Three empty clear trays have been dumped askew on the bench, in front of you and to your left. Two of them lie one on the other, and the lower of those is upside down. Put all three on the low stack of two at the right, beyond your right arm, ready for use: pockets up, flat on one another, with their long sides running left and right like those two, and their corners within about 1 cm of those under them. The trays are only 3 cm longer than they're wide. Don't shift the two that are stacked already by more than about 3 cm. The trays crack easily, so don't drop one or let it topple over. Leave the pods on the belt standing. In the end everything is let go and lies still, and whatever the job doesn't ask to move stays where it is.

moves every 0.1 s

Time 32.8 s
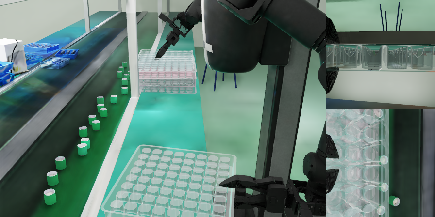C523 R489620699439579503504500600016e592560644 L535647445401499511501400500035e602560445

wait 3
L499482500498499500490
L497463501497499500490
L493452503492496502490
L487453505486494503490
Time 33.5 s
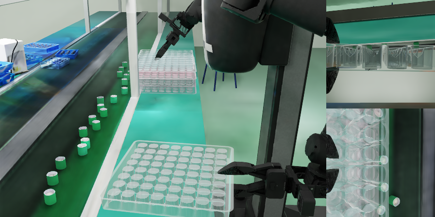C523 R489620699439579503504500600016e592560644 L533636445400502507499400510035e610550445

L482454509482491504490
L480455508479490504490
L478455509479490504490
L478457509478490504490
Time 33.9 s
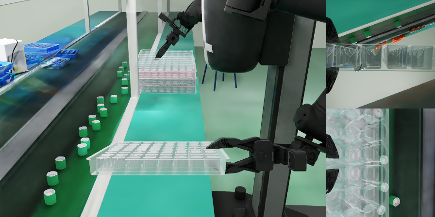C523 R489620699439579503504500600016e592560644 L525621448400499495499407536035e618542454

L479460511478491504490
L481464512478493502490
L482467512477495501490e500503504
L483469513476497501490e497505497
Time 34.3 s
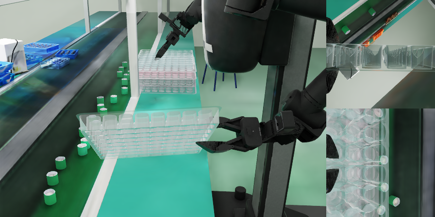C523 R489620699439579503504500600016e592560644 L517606452401494485494428569035e621542463

L482471518477500500490
L483473515477499500490
L487477511476500501490e500505508
L489480510475502501490e499505503
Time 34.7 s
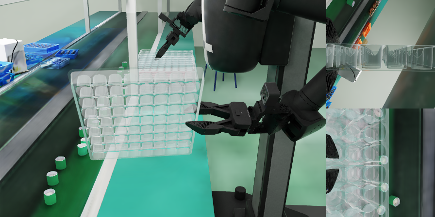C523 R489620699439579503504500600016e592560644 L511597459401490488494456590035e621544466

L490485513475505500490
L491486512476506500490
R508491500 L492489510476506500490e500500501
R515481499 L493488510475506501490e500500496
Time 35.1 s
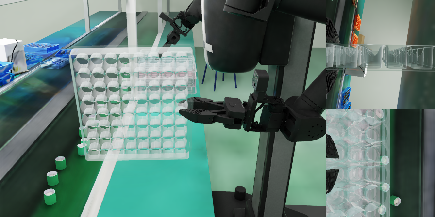C523 R492618698439579503504500600016e593560644 L507593464401488500502490600035e621544468

R518476499 L494492513476509502490
R518476498 L495496512478511503490
R516481487499497502500 L496499511478512504490e493510484
R514485476499493504500 L497501513478513505490e491510478
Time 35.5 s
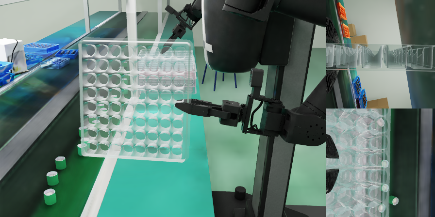C523 R498610694437578500501500600016e600557640 L506592470403488520517523596035e619547466

R512493460499489505500 L497502514479514505490
R511497450500486506500 L496503513479513505490
R510500443499485506500 L496505514480514507490
R510502442498485506500 L496506514481515508490e483514470
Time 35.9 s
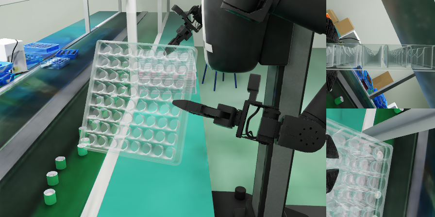C523 R501608674432572487480500598016e610557630 L505595476410489541531551580035e615553460

R504503441498484506500 L495510514482516510490e477516463
R500505441497483506500 L495511516484519511490
R495506440496482506500 L494513516485518510490
R493507441496482505500 L493513514485517511490
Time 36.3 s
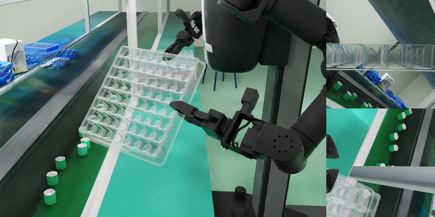C523 R500609650431565467457500590016e615557624 L504601484425489566540572557035e604561449

R491506441496482505500 L493513514485517512490e469518477
R491506441496482505500 L491512514485517512490e468514474
R489506444498481504500 L492513518487519512490
R488505447500481502500 L491515521490519513490
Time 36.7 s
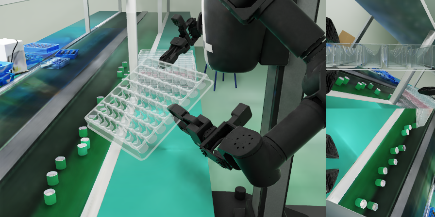C523 R496612627439560448435500576016e612558626 L503608491447493584538587531035e590569442

R485503451502481500510e479508519 L487517522492518515490
R483502453503481498510e473508525 L484516523494518516490e449518487
R481501455504481497508 L485516525495520516490e448506475
R482501455505480497500 L490518528494522515490
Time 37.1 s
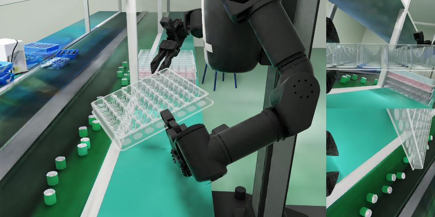C523 R489614609457565437417500556025e601560637 L497616501472492596523596515035e570576438

R486499456505480498500 L492520530493522514490
R489497456505480498500 L492521529493521514490e443498485
R497491458506481498494 L491521528494521515490e442497492
R503485459507481499494 L494524526493522514490
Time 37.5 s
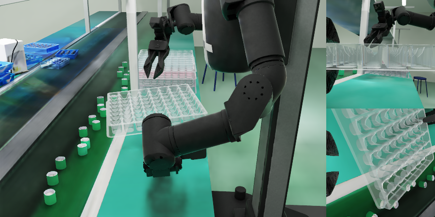C523 R486613594476571434406500535024e586559648 L494624510499497600507600503035e550576434

R509481460507480499495 L496513517496513508490
R512479461507480499500 L498502506499504502490
R512478461507481500500
R512478460506481500500
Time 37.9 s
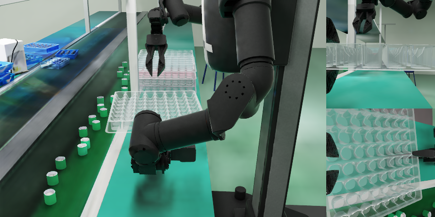C523 R491605576497579438400501505020e568555656 L493627515510500600500600500035e542576435

R507486476504488500500
R500494492501495501500
hold
hold
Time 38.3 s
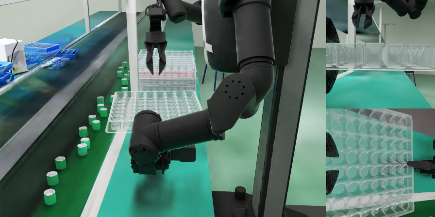C523 R492603572501580440400500498020e560554657 L493627514510500600500600500035e542576435

hold
hold
R501506486
R501512472
R503513464
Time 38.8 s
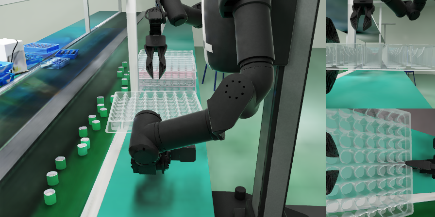C523 R492606566501580441400500498020e557558654 L493627514510500599500600500035e542576435

R502508475
R502508476
R500512471499500501500
R502514464
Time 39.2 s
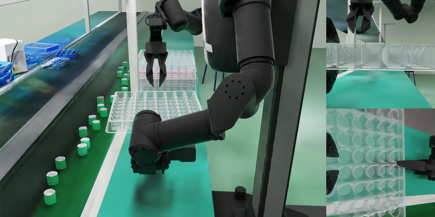C523 R492611555501580440400500498020e552565649 L493627514510500599500600500035e542576435

R502510477
R502509476
R499513472499500500500
R502515465
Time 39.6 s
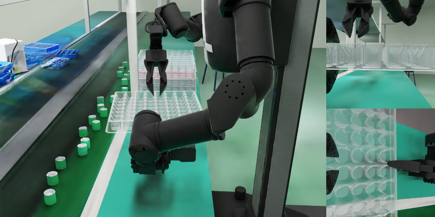C523 R492616544501579439400500497020e548571642 L493627514510500599500600500035e542576435

R501516470
R502515474
R502512482
R501511488
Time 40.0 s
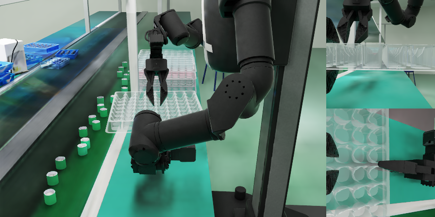C523 R493621535502579439400500497020e545575635 L493627514510500599500600500035e542576435

R500511491
R500510492
R500506495
R500505496
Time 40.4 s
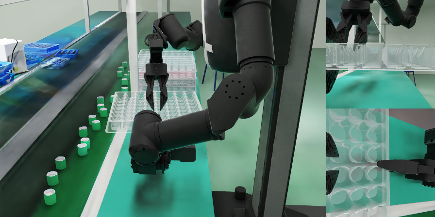C523 R493625532502579439400500497020e545577633 L493627514510500599500600500035e542576435

R500506495
R501506495
R501506495
R500506495
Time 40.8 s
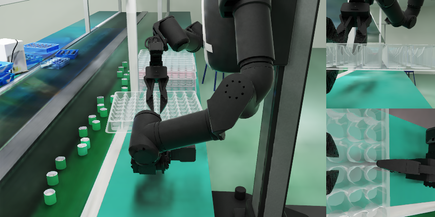C523 R493627531502579439400500497020e545577632 L493627514510500599500600500035e542576435

R500505496
R500503498499500500480
R500501499499500500480
R500500500500501500488
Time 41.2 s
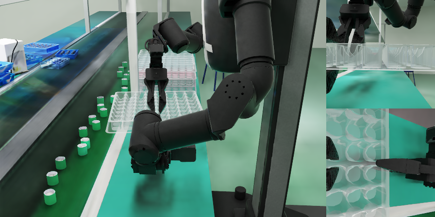C523 R492628530501579438400499497011e545578631 L493627514510500599500600500035e542576435

R500500499500500500490
R500500499500500500490
R500500500500500500490
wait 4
L500500500500500500531
L500500500500500500531
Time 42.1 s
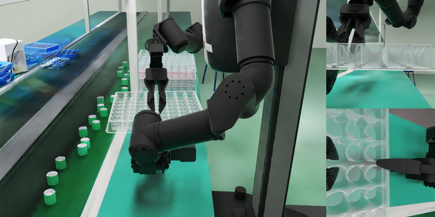C523 R492628530501579438400500497011e545578631 L493627514510500599500600500045e542576435

L499500500500500500528
L500501500500500500512
hold
L502502500
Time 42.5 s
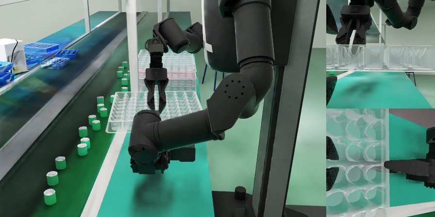C523 R492628530501579438400500497011e545578631 L493627514510500600500600500065e542576435

L501502500
hold
hold
hold
L500500493
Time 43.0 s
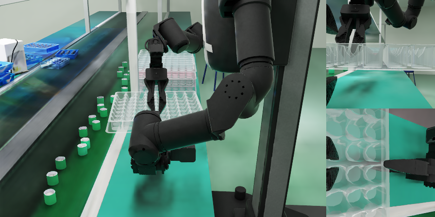C523 R492628530501579438400500497011e545578631 L493627514510500600500600500065e541576435

L499500485
L497500471
L496499462
R501493502 L495495455
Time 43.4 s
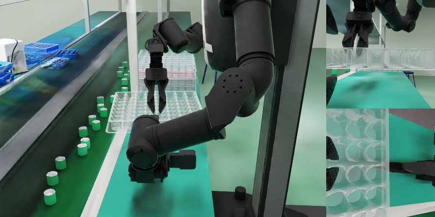C523 R493628530502579438400500497011e545578632 L492626503510499599500600501065e540572430

R501487504 L495490453e489474475
R501477513500503500490 L496489462e490475477
R502472523501505500490 L499493470
R505472535500506501490 L500496486
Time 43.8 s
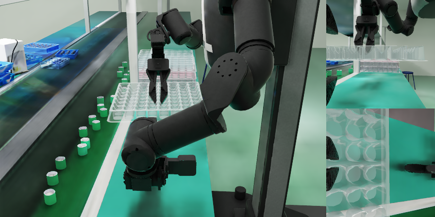C523 R494619537499579439400501502011e548575636 L491622489510499600500600501065e537565423

R507475543500507501490 L499499495
R508479551500508500490
R509479553500508500490 Le496493495
R510481556500509501490 Le495492494
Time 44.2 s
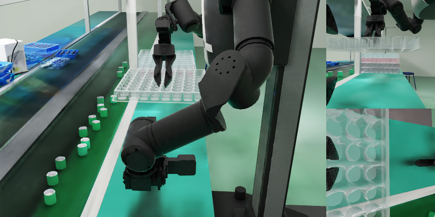C523 R498611555494579439401501511011e561567647 L490621489509499600500600501065e536564423

R511482555500510501490 L501503497
R516488556501510500490
R521492555501508499490e571468497
R526498555501508499490e574470483
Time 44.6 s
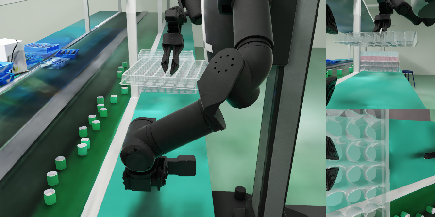C523 R505605578485578440403499523011e591554648 L491621489510500599500600500065e535563422

R528501556501509499490
R531503557501509498490 Le496493495
R530503556502509499490 Le496493495
R530502555501509499490 L502501498
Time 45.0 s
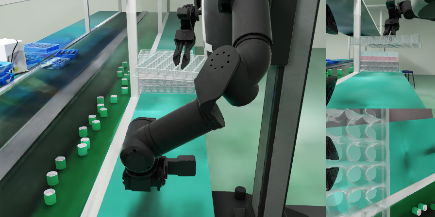C523 R517605599480579442405499533011e615545634 L490622488510500599500600500065e534561421

R530501554500509499490
R529502555501509499490
R529502554501508499490
R524501552501510500490
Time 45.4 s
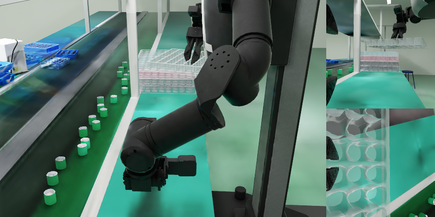C523 R529605620474579445410500543011e624541623 L491622488510500599500600500065e534561421

R518500550501512500490
R505499544500515500490
R494499540500518500490e500496502 Le496495497
R487499537500519501490e499498504 Le496494497
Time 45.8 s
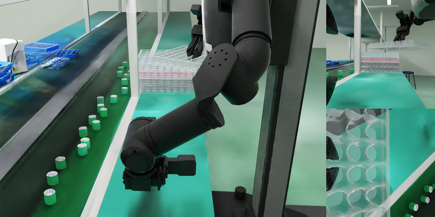C523 R531605637462579452422500562011e626540621 L490621489510500600500600500065e534560420

R486500536501519500490 L501502499
R484499535501519500490
R483497535500519501490
R483497536500519501490
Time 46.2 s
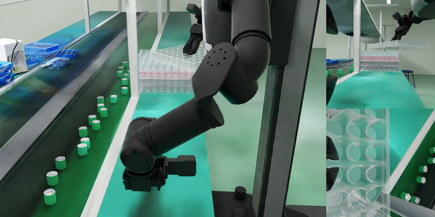C523 R525606652451580465443501582011e624543622 L491621488510500599500600500065e533560420

R483498535501519501490
R483498535501519501490
R483497534500519501490
R482496535500519501490
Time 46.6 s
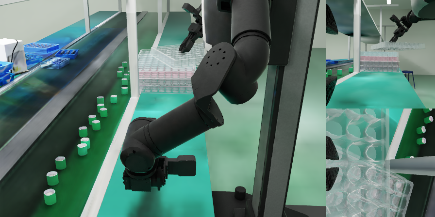C523 R520606665444580478465501594011e621547624 L491622489510500599500600500065e533560420

R482497535501519501490
R482497534501518501490 Le497495497
R483496532501517501490 Le496495497
R485496527501514502490 L502501499
